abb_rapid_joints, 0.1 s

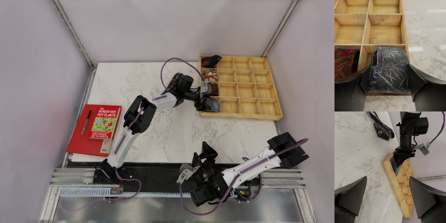R joints 114 73 35 -50 82 25, 90 -104 155, 90 42 -14, 31 -36 88, 83. L joints -41 141 104 11 50 20, 383 -192 82, -7 -96 -27, -100 7 1, 65. Camera -165 13 955, 49 3 -87, 1 -100 -3
T_ROB_R: MoveAbsJ [114.1,73.1,34.7,-49.7,82.1,24.5], vmax, fine, tool0;
T_ROB_R: g_MoveTo 83.4;
T_ROB_L: MoveAbsJ [-41.0,140.7,103.9,11.2,50.2,20.2], vmax, fine, tool0;
T_ROB_L: g_MoveTo 65.5;

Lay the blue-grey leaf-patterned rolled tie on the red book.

T_ROB_R: g_MoveTo 84.1;
T_ROB_L: MoveAbsJ [-40.5,142.6,108.1,7.3,50.1,20.8], vmax, fine, tool0;
T_ROB_L: g_MoveTo 24.9;
